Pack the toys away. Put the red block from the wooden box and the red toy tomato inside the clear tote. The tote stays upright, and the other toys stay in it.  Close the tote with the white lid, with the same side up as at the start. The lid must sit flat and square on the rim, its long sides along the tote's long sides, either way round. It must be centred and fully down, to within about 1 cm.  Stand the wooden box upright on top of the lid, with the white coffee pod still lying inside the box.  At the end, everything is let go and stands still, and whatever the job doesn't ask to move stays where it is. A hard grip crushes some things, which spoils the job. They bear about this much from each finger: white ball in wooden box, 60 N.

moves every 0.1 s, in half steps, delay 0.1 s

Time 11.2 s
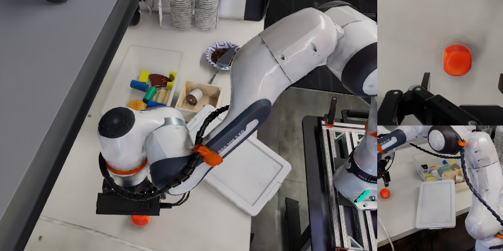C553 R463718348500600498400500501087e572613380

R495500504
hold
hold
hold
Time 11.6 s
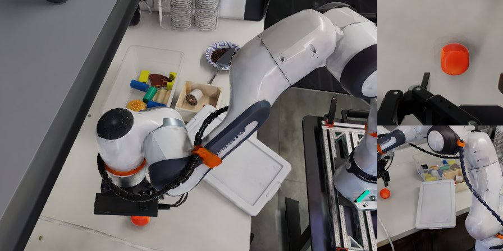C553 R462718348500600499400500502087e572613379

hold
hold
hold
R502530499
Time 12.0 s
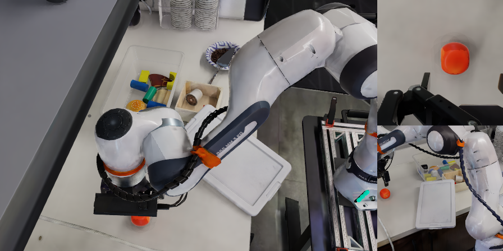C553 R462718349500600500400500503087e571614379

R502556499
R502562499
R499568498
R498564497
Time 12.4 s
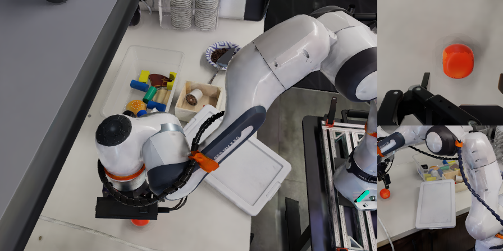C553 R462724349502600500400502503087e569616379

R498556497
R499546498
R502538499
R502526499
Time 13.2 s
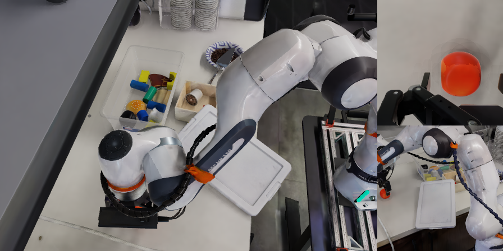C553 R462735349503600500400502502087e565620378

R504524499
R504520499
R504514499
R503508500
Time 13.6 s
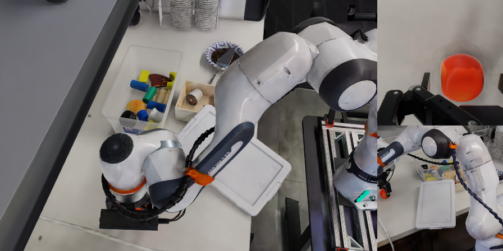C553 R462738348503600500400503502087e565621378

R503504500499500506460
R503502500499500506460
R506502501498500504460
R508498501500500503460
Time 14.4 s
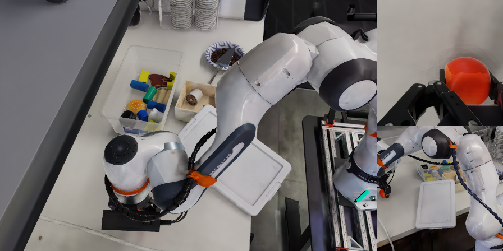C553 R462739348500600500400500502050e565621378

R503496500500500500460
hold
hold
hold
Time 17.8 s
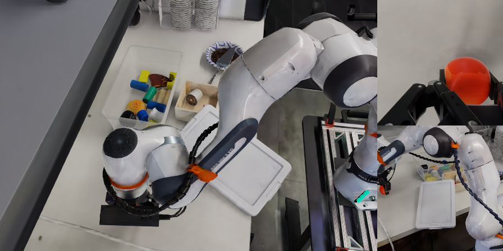C553 R460733351498600500400498499050e567618379

R527414611498462494490
R533432599498464494490
R539454569498470494490
R540458563498470494490
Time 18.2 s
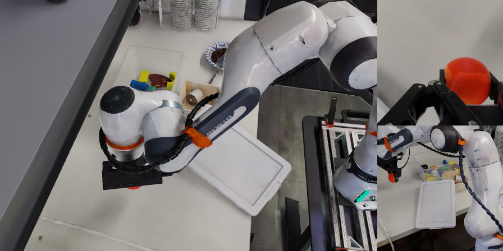C553 R458721368498600501401498483050e571614385

R541456565498468494490
R538450574498466494490
R538454564498470494490
R539454569498470494490
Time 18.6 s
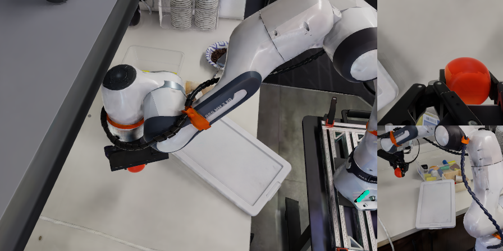C553 R459716379498600500405498470050e574611388

R537456570498468494490
R536454578499466496490
R534460565499472496490
R535462570498470494490
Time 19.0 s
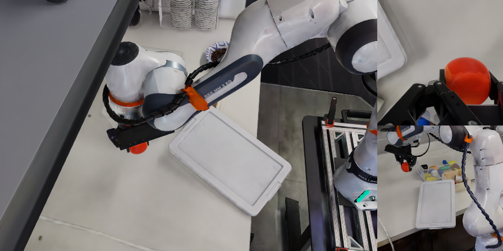C553 R460711390498600501409499458050e576609392

R533464571498468494490
R532462579498464494490
R528464567496470495490
R526466571496470495490
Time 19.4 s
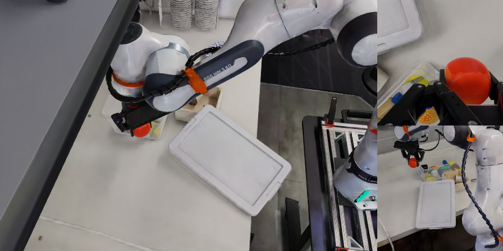C553 R462708402499600501416499446050e578608395

R524466575498468497490
R523468584498466497490
R522470569498472497490
R521474572498470494490
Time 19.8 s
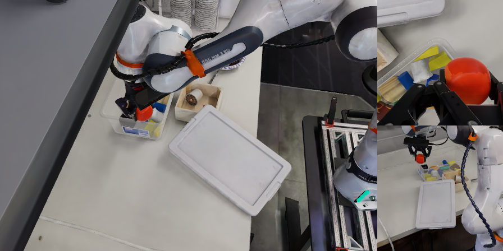C553 R463705414498600501424499435050e580608398

R520476576498468494490
R519476585496466495490
R514482573496470495490
R511488575496470495490
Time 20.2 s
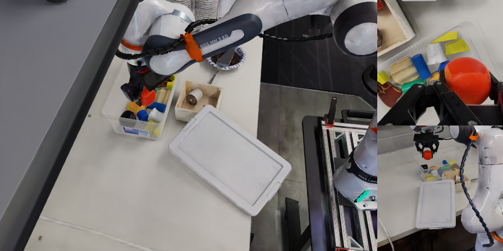C553 R464702426499600501433500426050e580608401

R508494578496468495490
R507496586496466495490
R507498573496472495490
R505500577496470498490
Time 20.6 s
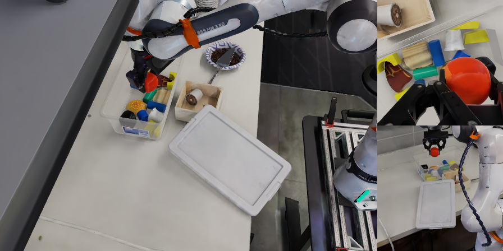C553 R465701438499600502444501417050e580610405

R506500579496468498490
R505500587495466497490
R507500573496472495490
R505502577495472497490
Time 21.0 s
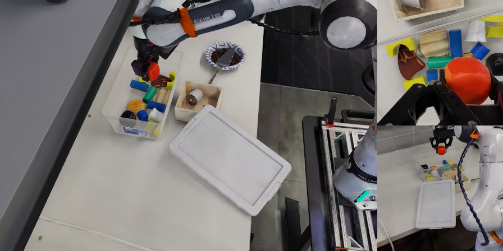C553 R466701450499600502455501411050e579612409

R504506579496470498490
R504506589496466498490
R503504572496472498490
R504526563496476495490
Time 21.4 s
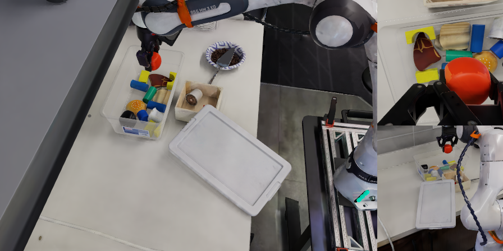C553 R467702462499600501467501406050e577616414

R502546554498478497490
R502552544498480497490
R500568533498484497490
R497578522499490498490
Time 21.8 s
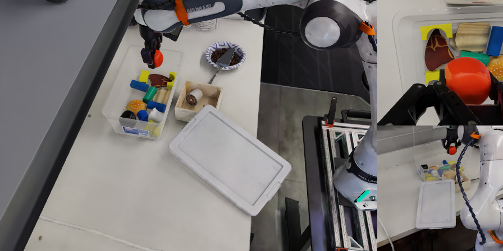C553 R468709469500600500475500403050e575621418

R495584517500492500490
R496572511501494502490
R500564510501494502490
R505552509503494500490
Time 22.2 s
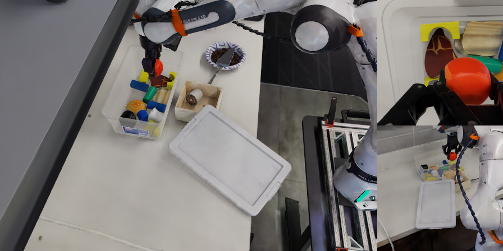C553 R466721471500600499476499403050e572626420

R508544507503494500490
R511536507502494499490
R511530507502494499490
R511518507502494499490
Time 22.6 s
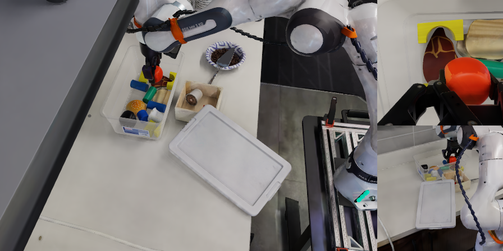C553 R466728471500600499476499403050e570628421

R509516505503494500490
R509514505503494500490
R509516505503494500490
R512518506503494500490
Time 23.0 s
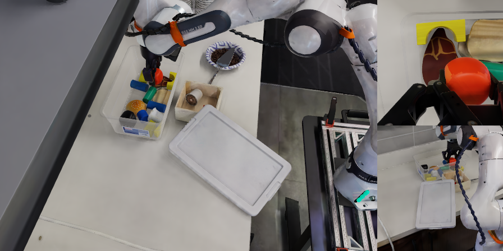C553 R466731471500600499476499403050e570629422

R512520506503494498490
R512516506503494498490
R509510505503494498490
R509504505504494499514
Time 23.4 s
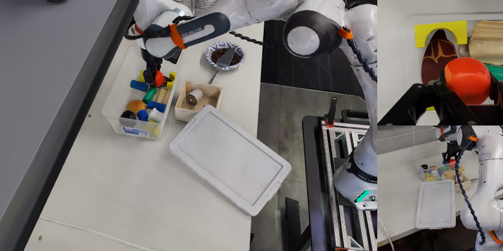C553 R466733471500600498476498403050e569630422

R508500507504494499511
R508498507504494499511
R509498505504494499506
R509500505504494499500
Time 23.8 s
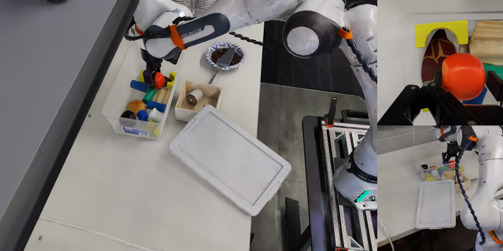C553 R466734471500600499477499403061e569630422

R510500503
R510498500
R509496498
R506492498
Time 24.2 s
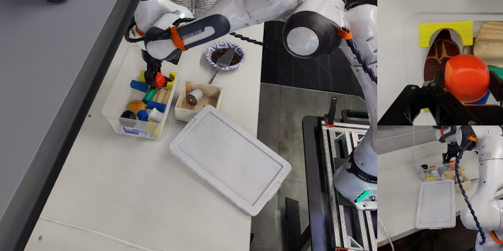C553 R467734472500600500479500402061e569630422

R506494498
R503494500
R502498499
hold
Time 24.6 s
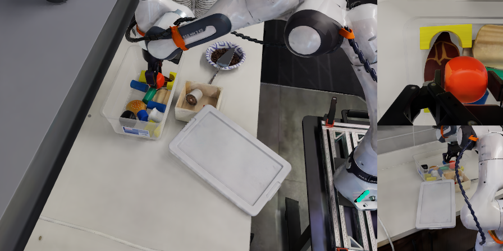C553 R467733472500600500479501402061e570629422

hold
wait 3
R498470501
R498440501
R503398495
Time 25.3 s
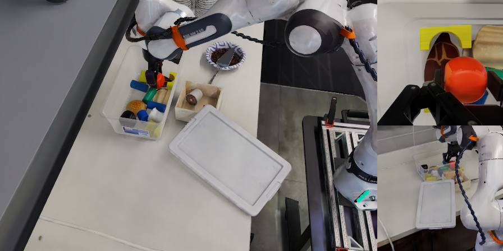C553 R467732472500600501479501402061e570628421

R511368489497502500500
R538366465497508500478
R561378442496512501478
R579420422494516502481
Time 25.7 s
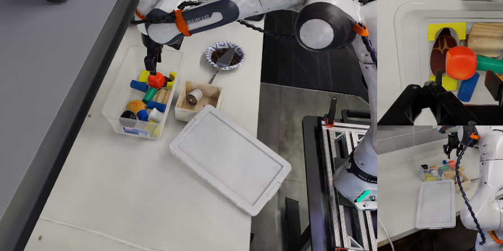C553 R468716472498600503479503402054e575621418

R593456411493520501490
R594478410492520503500
R571494431494516502500
R569502433495516504500
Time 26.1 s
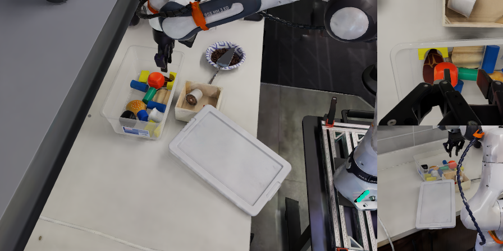C553 R479707463498600502473502404039e585609411

R568506431495516507500
R570510424496518508500
R556506438497514505500
R559502436497516505500
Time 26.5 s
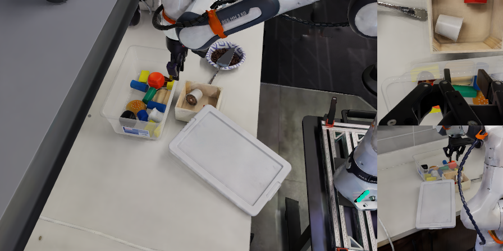C553 R489709455497600502467501405039e593602406

R559502433496516508500
R566504425496518508500
R551500439498514507500
R554500437498516507500
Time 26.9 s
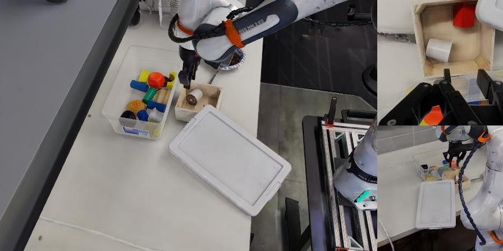C553 R498711448496600502462501407039e600598400

R555498434498516507500
R563502428498518507500
R545498441498514507500
R550498440498514507500
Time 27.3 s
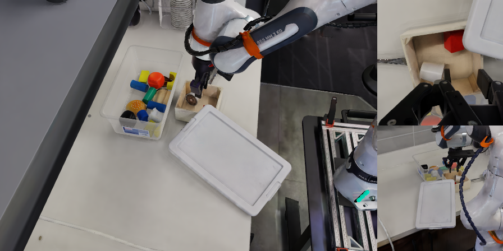C553 R507713440495600503457500410039e608594395

R553498438498516507500
R561500432498518507500
R545496444498514507500
R547494440499514508500
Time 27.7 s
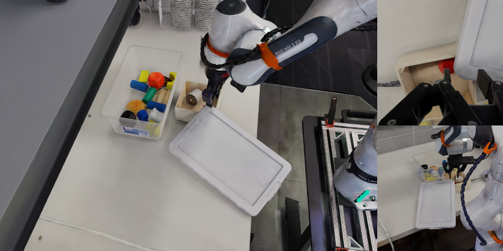C553 R516715432494600503452500412039e615592389

R548494439499516508500
R558498431499518508500
R543494445498514507500
R547494443501514507500
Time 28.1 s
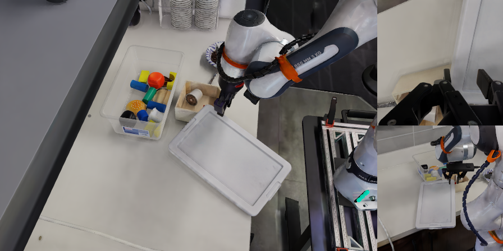C553 R524717425492600503448499415039e623591384

R548494444499516508500
R548496442499516508500
R540494448501514507500
R535490454501512507500
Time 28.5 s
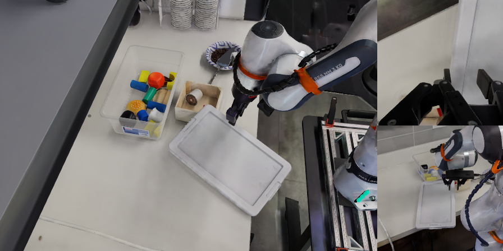C553 R533719417491599504443498418039e632591378

R526488462501512507500
R518488465499510506500
R512488470499510506500
R507488474499508506500
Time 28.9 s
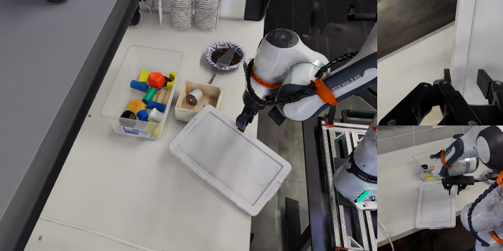C553 R539720413490599504440497420039e639592374

R503486478499508506500
R501486479499508506500
R498486478499508506500
R498486478499508506500
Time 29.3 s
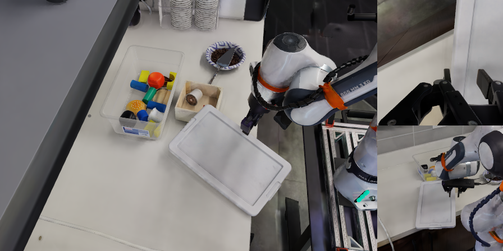C553 R542720410489599505439497421039e643593372

R495486481499506506500
R490486485498506504500
R486484488
R483484491
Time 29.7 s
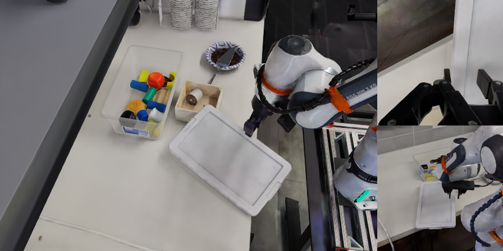C553 R544720409488599505438497422039e646594371

R483486491
R483486491
R484486492
R483488495
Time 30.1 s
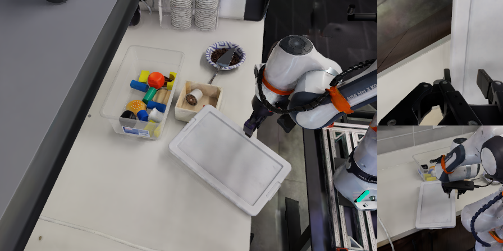C553 R543720408487599505437496423039e646594371

R489490499
R493496501
hold
hold
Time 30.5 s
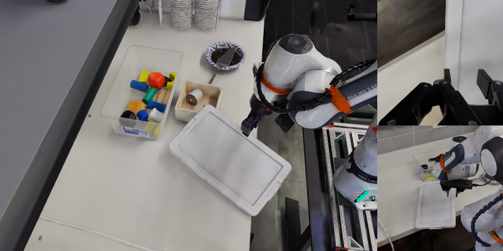C553 R541718408486599505436495423039e646594370

R503504500
R503504500
R501504502
hold
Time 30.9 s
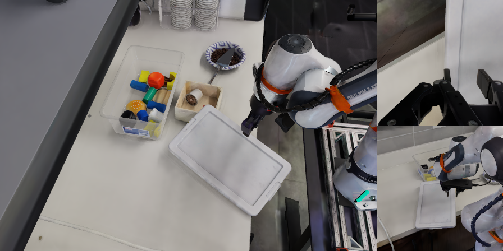C553 R541718407486599505436495423039e646594370

hold
hold
hold
hold
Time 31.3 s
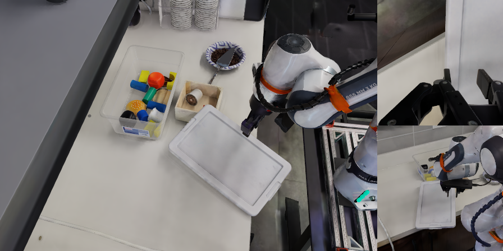C553 R541719408487599504436495423039e646594371

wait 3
R501518504
R501534507
R500544510
R497542510
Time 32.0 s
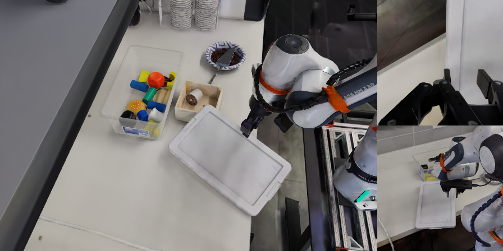C553 R541720408488599504436495424039e644594371

R500540510
R500536510
R502532509504496502500
R502530509505496503500
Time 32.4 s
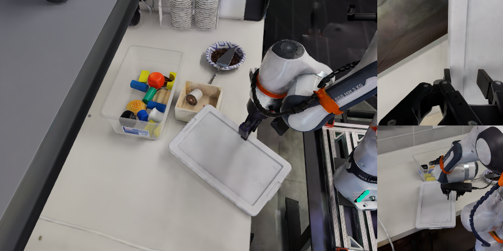C553 R541725409488599503435495424039e638592374

R503522508505496503500
R503522508505496503500
R505522509504496502500
R505524509504496502500
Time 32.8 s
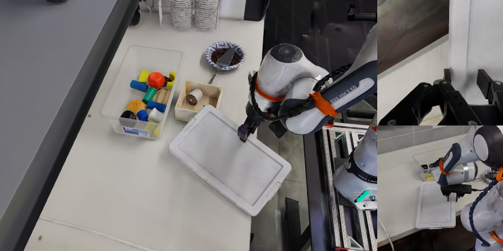C553 R540728409488599503435495424039e634592376

R506520508504496502500
R506514508505494503500
R505508506505494503460
R505506506505494503460
